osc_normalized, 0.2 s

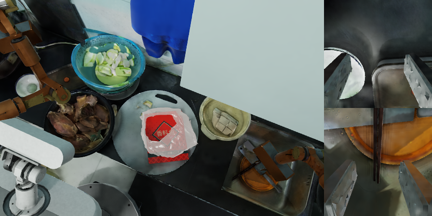R 415 -625 -60, -9 6 -99, -57 -82 0, 30. L 433 461 153, 1 0 -100, 70 -72 1, 39. Camera 157 -257 1074, 28 12 -95, 40 -92 0

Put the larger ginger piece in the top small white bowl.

[-0.004, -0.006, 0.272, 0.000, 0.000, 0.000, 0.29, 0.000, 0.000, 0.000, 0.000, 0.000, 0.000, 0.08]
